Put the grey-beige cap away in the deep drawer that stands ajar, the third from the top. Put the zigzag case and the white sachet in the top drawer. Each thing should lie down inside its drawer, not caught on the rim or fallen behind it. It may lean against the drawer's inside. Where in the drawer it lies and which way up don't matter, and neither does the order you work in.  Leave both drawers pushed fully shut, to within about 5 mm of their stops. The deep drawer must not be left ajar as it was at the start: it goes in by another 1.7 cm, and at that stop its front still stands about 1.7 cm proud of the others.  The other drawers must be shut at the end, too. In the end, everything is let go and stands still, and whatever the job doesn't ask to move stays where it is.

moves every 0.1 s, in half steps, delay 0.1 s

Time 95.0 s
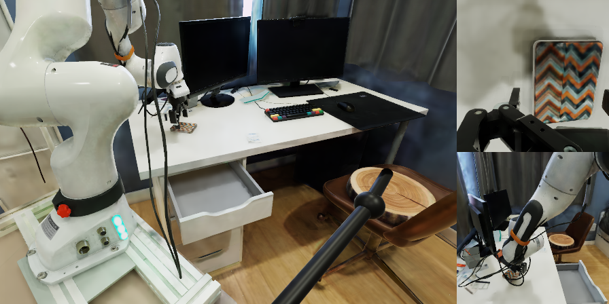C532 R445630509505598518522481596088e420488415

R502536531
R507524542
R509518551506500500500
R509518547492500503500
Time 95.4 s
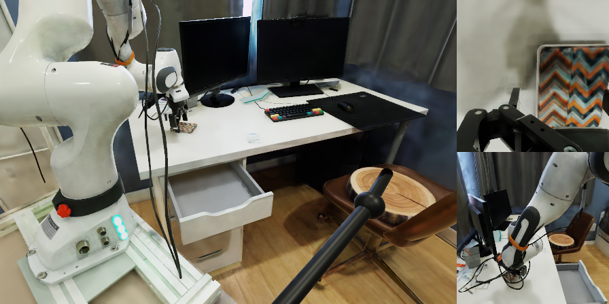C532 R444634509505598518522481596088e420491418

R508522538477500508500
R508528529468500509500
R513532527467500506500
R516534524478500502500
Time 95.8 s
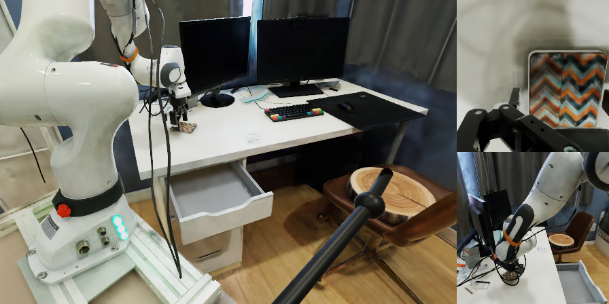C532 R443634512500600507522493597088e421494420

R518538520488500497500
R515534515493502495500
R515528511496502494500
R513520510498502495460
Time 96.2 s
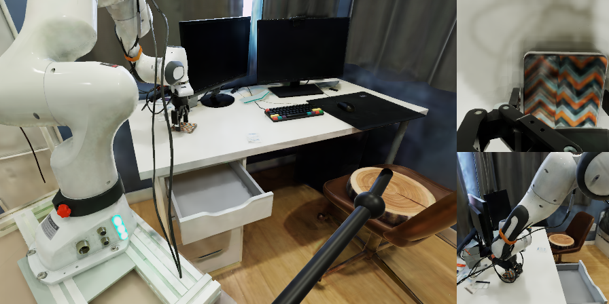C532 R443636513498600501522500598088e421497423

R514514508498502495460
R513510510498502495460
R514508508498502495460
R512494507498502495460
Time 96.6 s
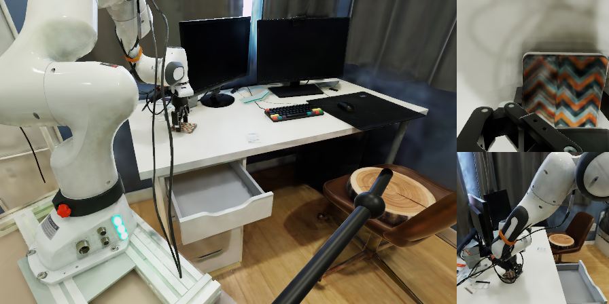C532 R443637513499600500522500598080e421498423

R512480507498502495460
R510454497
R506432490
R503428482
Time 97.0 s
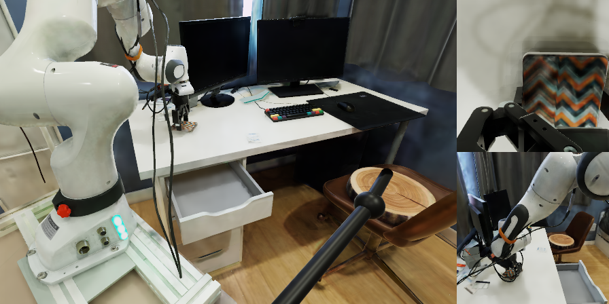C532 R444634513499600500521500598080e421496422

R500432474
R501452472499504497490
R504472476500504496490
R506488481498504495490
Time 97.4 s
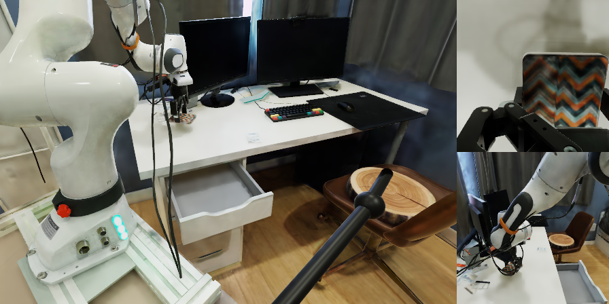C532 R443625512498600500521500598080e421491418

R508496486498504495490
R508500490498504495490
R509500495498504495490
R509498495499504493490
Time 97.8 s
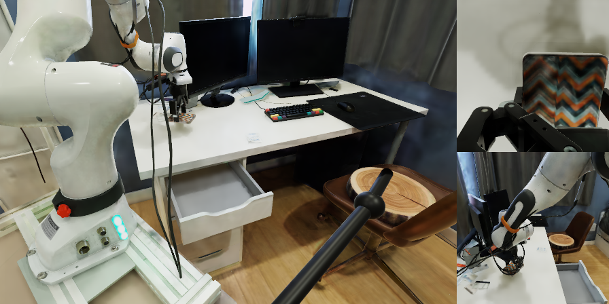C532 R443624510498600500521500598080e421489416

R510498497499504493490
R507498499500504496490
R504498500
hold
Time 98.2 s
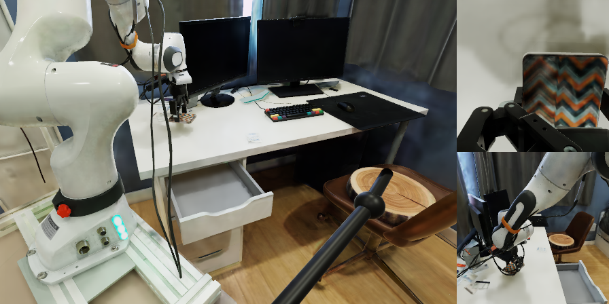C532 R444624510500600499522501598080e421489416

hold
hold
hold
hold
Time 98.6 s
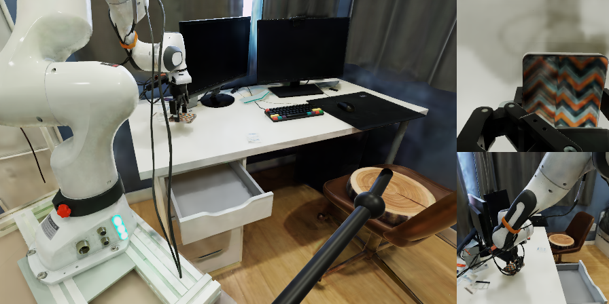C532 R444623509500600499523501597080e421489416

R535500458500484500490
R569500416500466500490
R597498380502452501490
R612494360503444503490
R611490351503442503490
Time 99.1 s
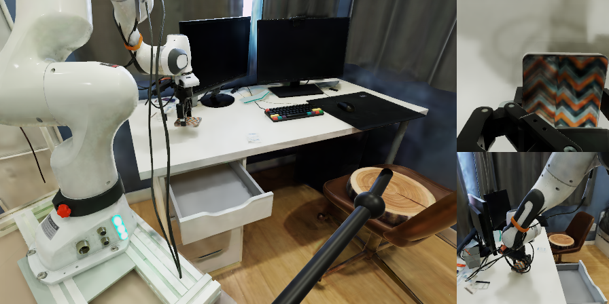C532 R454625499502600498509502600080e425485412

R604486352505440504490
R598486356506438502490
R596486360506438502490
R596486362506438502490
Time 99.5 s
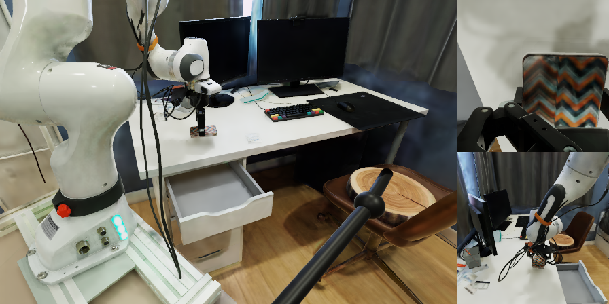C532 R472625476501600497482503598080e434478403

R599488365506438502490
R602486367506438502490
R606486368506438500490
R604502374506434500490
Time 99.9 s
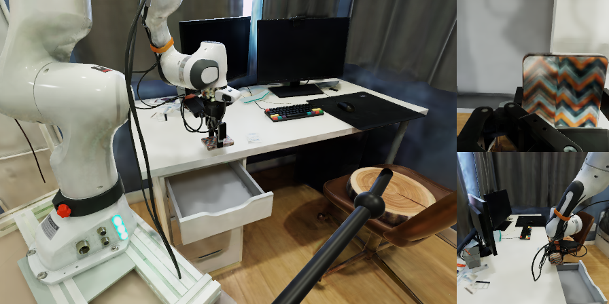C532 R488625454500600497454502589080e441473394

R604518378506430500490
R581568408507448499490
R560612438505468498490
R533656477505482498490
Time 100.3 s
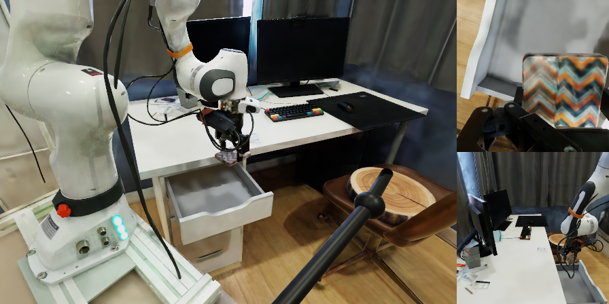C532 R501628434499600499431500573080e449473390

R516688502501490498490
R512694518501494498490
R514692523
R520666525
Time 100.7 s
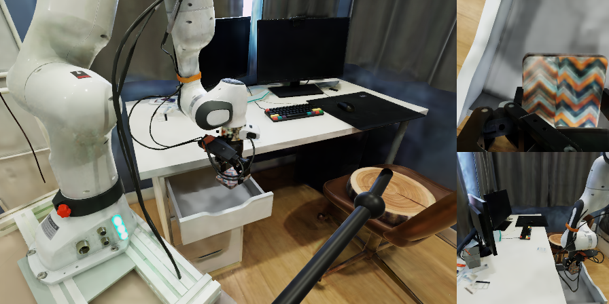C532 R501649430500600499428501569080e461485400

R523642523
R526606521
R525578519
R523554518
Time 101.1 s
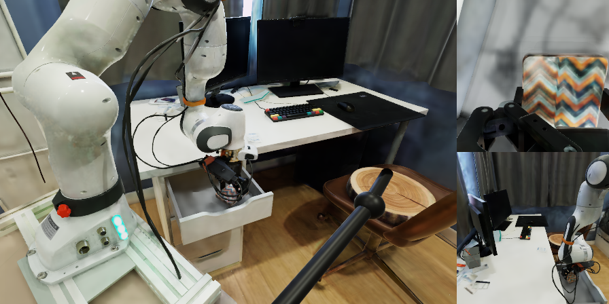C532 R501668431500600498428501569080e471500408

R520538515
R518528514
R517524511
R515522511503498499514
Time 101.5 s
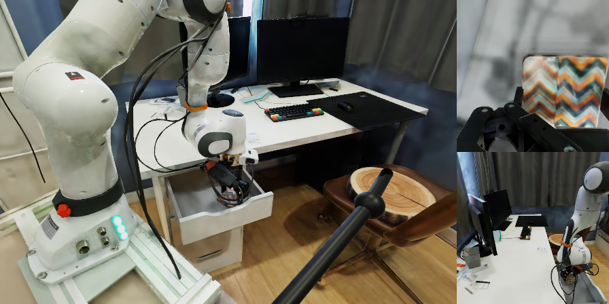C532 R501671432500600499428501569080e473504409

R514520508503498499507
R514520508503498499507
R515520506
R513520505
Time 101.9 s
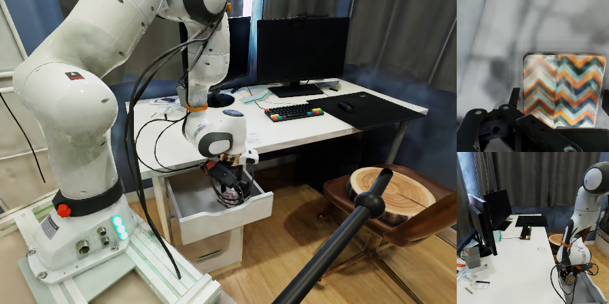C532 R502671432500600499428501569088e473504409

R511518505
R507516503
R506510502
R501504503
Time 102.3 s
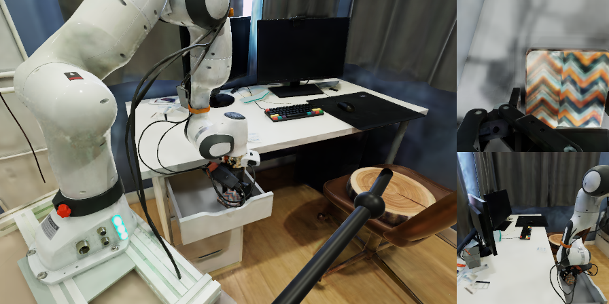C532 R503674433500600500427500568088e474507410

hold
R499496502
R498494499
R498494499
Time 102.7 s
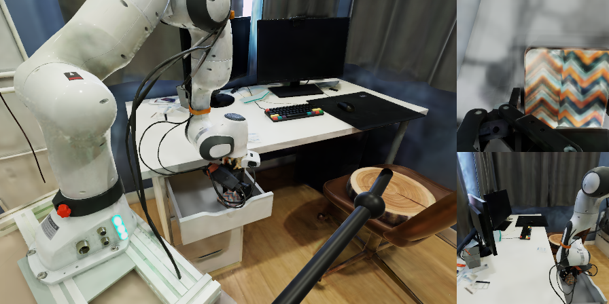C532 R503674433500600500427500568088e475507410

R499494497
R499494497
R499494497
R499494497
R499494497
R499494497
R499494497
R499496497
R497496497
R497498497
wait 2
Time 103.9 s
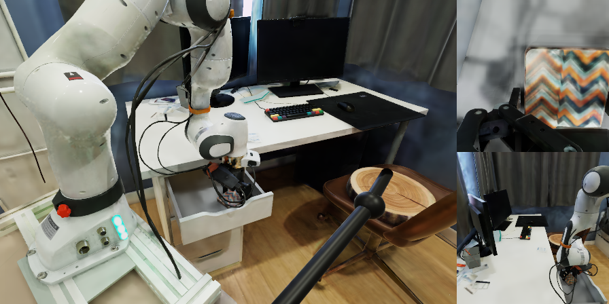C532 R503674433500600500427500568088e475507410

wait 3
R500486500
R500472500
R500432500
R498398499
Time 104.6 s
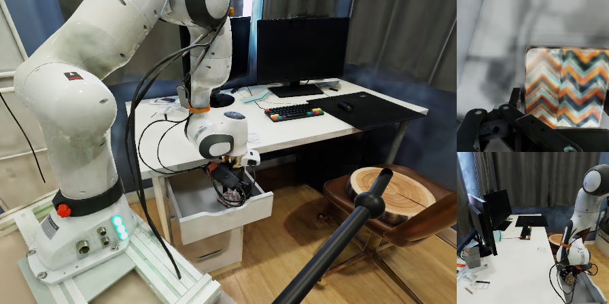C532 R504672433501600500427500568088e474505409

R494358498
R490332498
R486316498
R482310497
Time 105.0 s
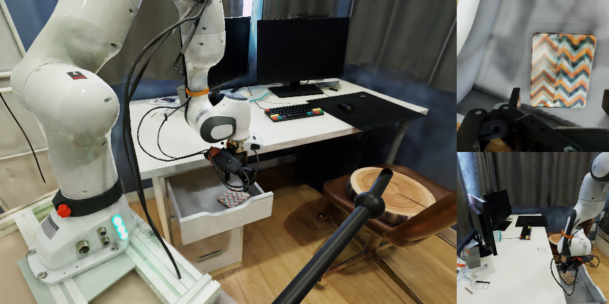C532 R506655434502600501427501568088e466491403

R484314507
R490320520
R503362545499482502500
R515402564499462502500
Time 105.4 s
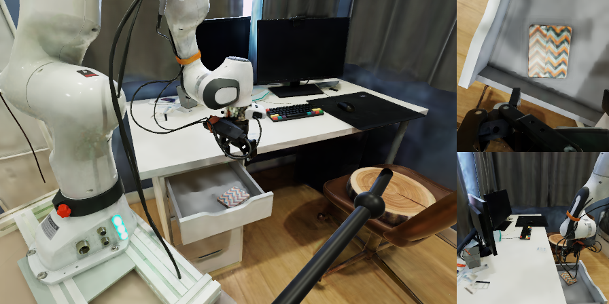C532 R505629437501600501426500567088e452475392

R532452591497444501500
R551490612496432498500
R564518632494428498500
R573536644493426497500
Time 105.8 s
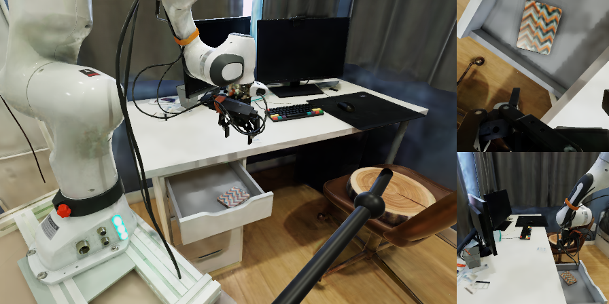C532 R507617449500600504411498546088e448472388

R579548649492424499500
R583554651492424499500
R584554647494426500500
R581552644494428500500
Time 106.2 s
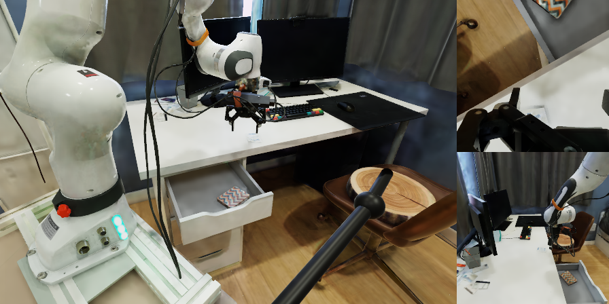C532 R514619469500600503401500511088e454480399

R573548627496438500500
R565544611496446500500
R553538582496460498500
R543534559496470498500
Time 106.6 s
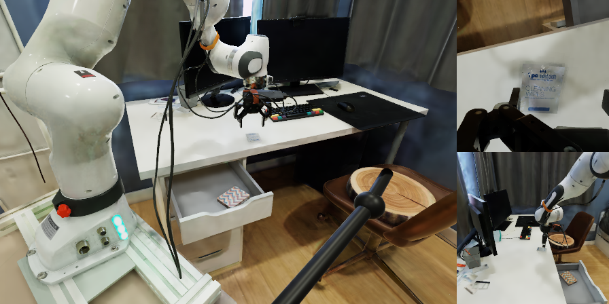C532 R522623487500600502402500481088e461491408

R533530535496482498500
R524524521496488500500
R519522512496492500500
R517520507496494500500
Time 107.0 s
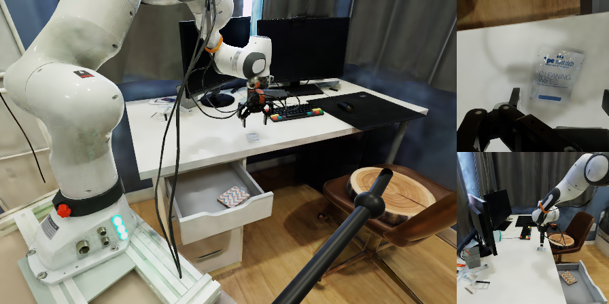C532 R525624492500600502404500473088e463496411

R515520506496496500500
R514520503
R511518505
R509514504
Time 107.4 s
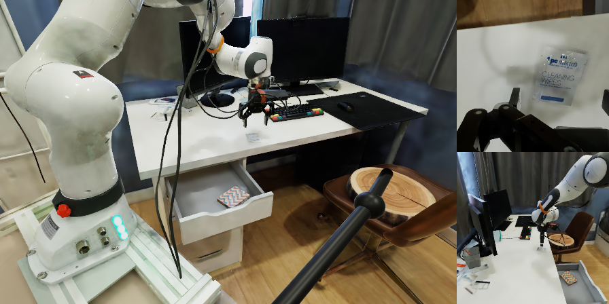C532 R526625492500600501404500472088e464498411

R505508504
R501502503
R498496499
R496494498
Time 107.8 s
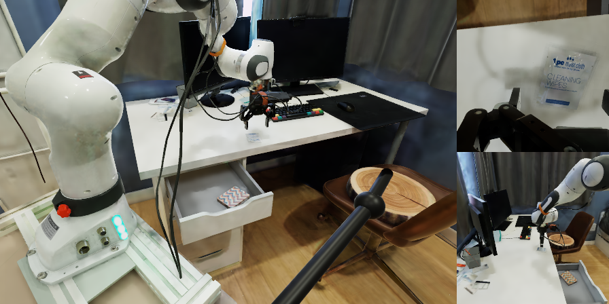C532 R527627493500600500404500471087e465500412

R497494497
R497496497
R497496497
R497496497
R497496497
R497496497
R497496497
R494508493500510500490
R492522492500520500490
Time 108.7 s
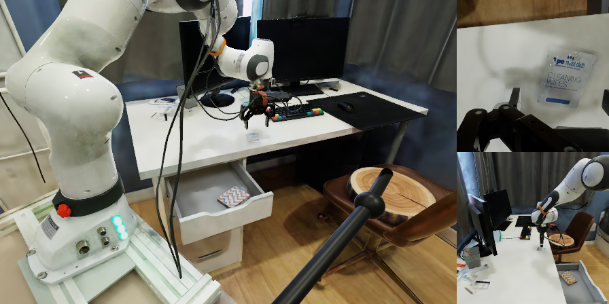C532 R527627493500600500404500471086e465500412

R489534491500528500493
R490544494501534498500
R494550500503526497500
R500556506503518497500
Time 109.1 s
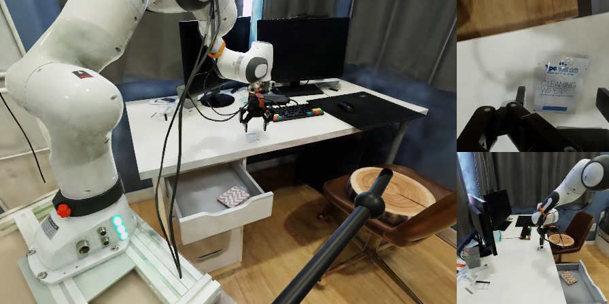C532 R525630491498600499402498481078e466500412

R503552510503512497500
R506546511503510497500
R507538516506508496500
R508532516506506496500
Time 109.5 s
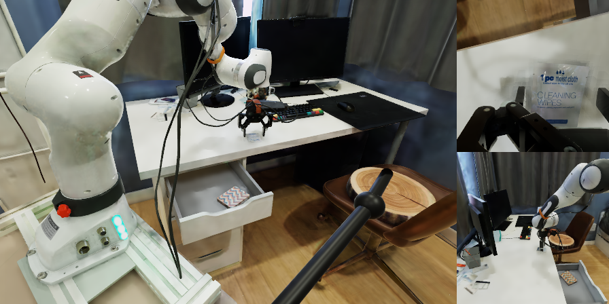C532 R524635490498600498401498485078e466502413

R508526518506506496500
R508524516506506496500
R508520518506506496476
R508518518505506498476
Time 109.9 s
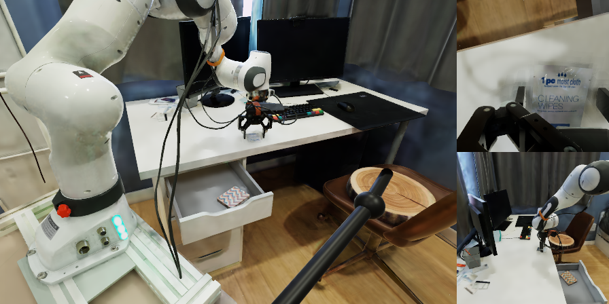C532 R524637490498600498401498485077e466503414

R508518516505506498479
R507518516505506498488
R501520513503506497500
R501520513
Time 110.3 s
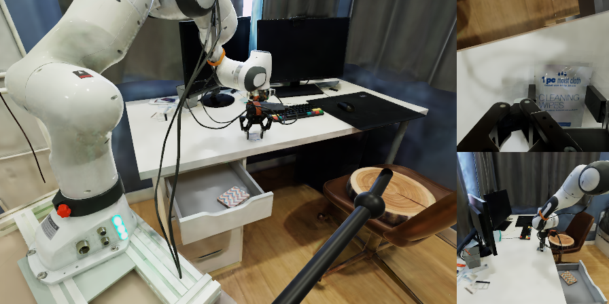C532 R525636490499600499401499486057e466503414

R502520512
R501522507
R502522505
R502522505
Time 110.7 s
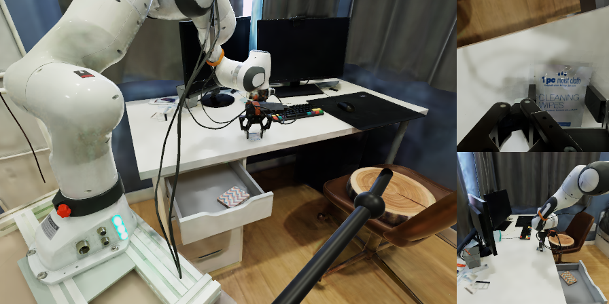C532 R525636491500600500401500487057e465503415

R502520505
R502516505500502500460
R502512505
R503500503
R503488503
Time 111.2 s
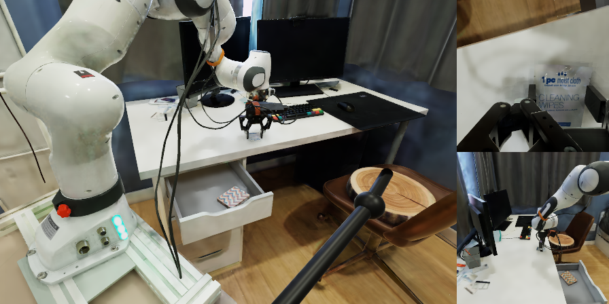C532 R525636491500600500401500487057e465503415

R503462503
R501438503
R502424501
R498416495
R496428490
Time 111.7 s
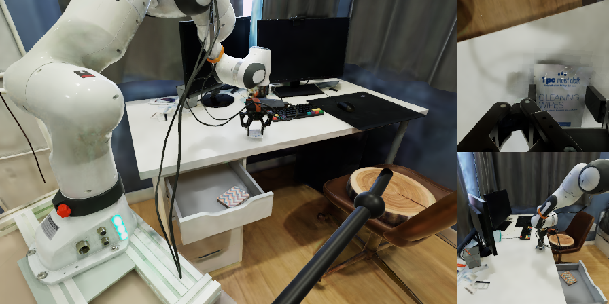C532 R526632494501600501401501487057e465502414

R495446485
R494464482
R493476480
R493480480
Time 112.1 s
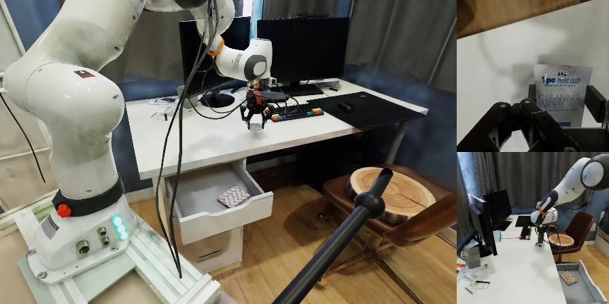C532 R526627494501600502401501488057e464499413

R493480480
R494480482
R495482487
R497488492
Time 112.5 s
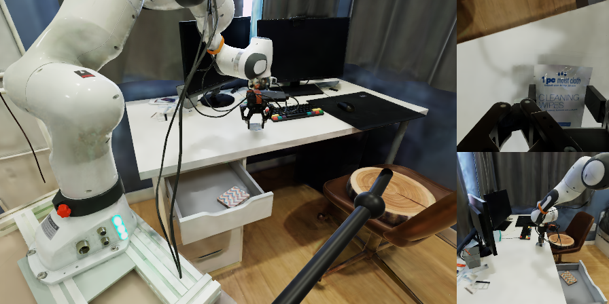C532 R526625493500600500401500488057e463498412

R498494495
hold
R502504501
R504506502
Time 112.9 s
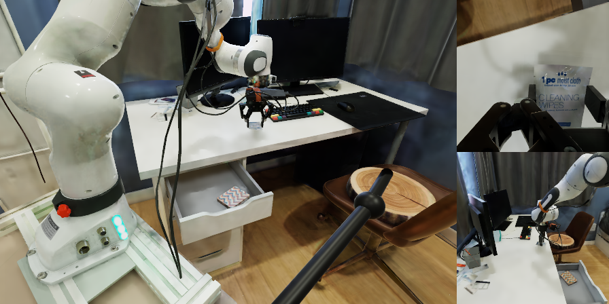C532 R525624492499600500401499488057e463497411

R504504502
R506504502
R505504504
R505504504
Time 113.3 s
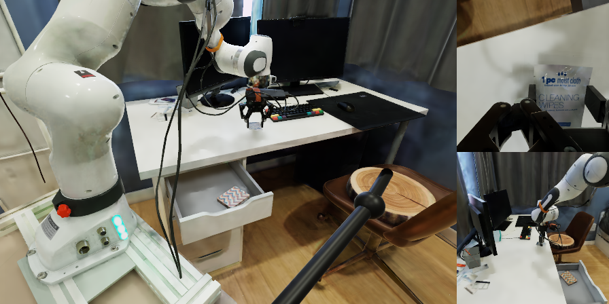C532 R525624491499600500401499488057e463497411

R503504503
R503504503
R473502461500510504490
R442502420500522511490
R413498380498530514490
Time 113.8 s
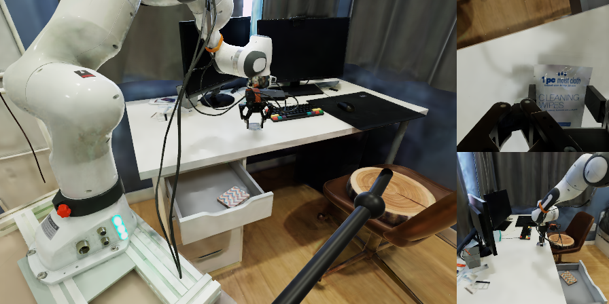C532 R524625490499600499401499490057e462495410

R396488360501536518490
R385478349503538519490
R382472345503540519490
R381472343504540517490
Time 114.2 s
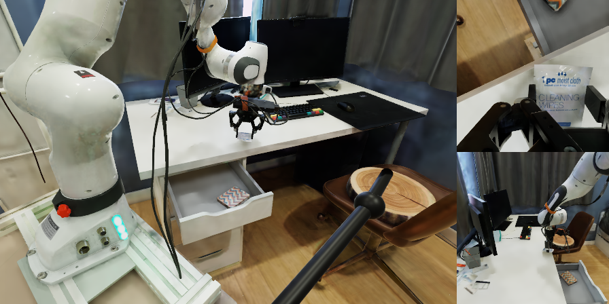C532 R511627471490599496401491507057e459487404

R382472345504540517490
R383472348504540517490
R384474351504542517490
R389482355504544517490
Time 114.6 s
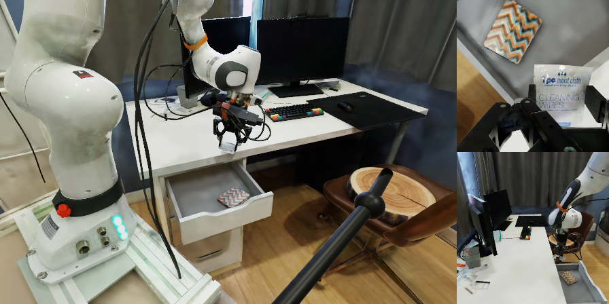C532 R495626449480598497405481526057e453476393

R392490358505544515490
R408534382504536510490
R424574406504526506490
R450616447506514502490
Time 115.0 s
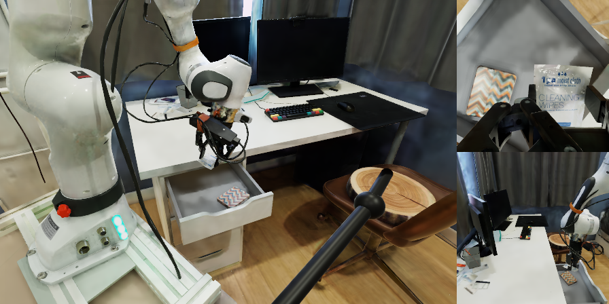C532 R479629428471596501415474546057e450471385

R474648479504504500490
R492660499
R503664510e629630592
R508646518e621626569
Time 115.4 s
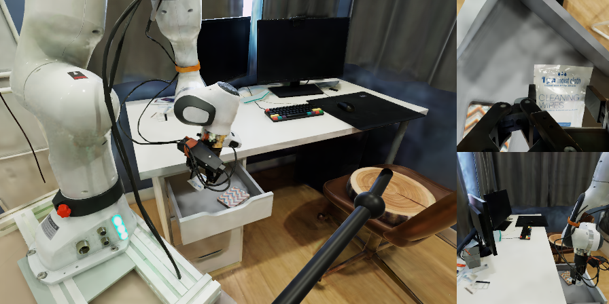C532 R472647421471596502417474549057e457479394

R511626522
R512592524506500500490
R512564524507500499490
R510540523507500499490
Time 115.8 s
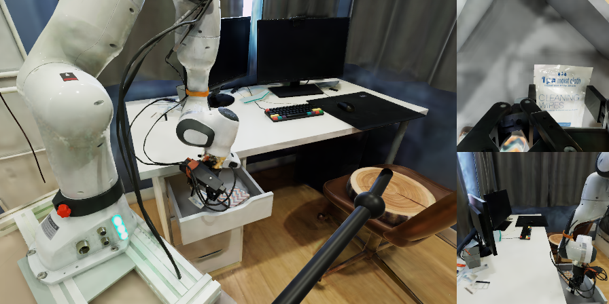C532 R472664421470595501417474549057e470493402

R508524523507500499490
R509514519507500499490
R508510516507500499490
R509506515507500499515
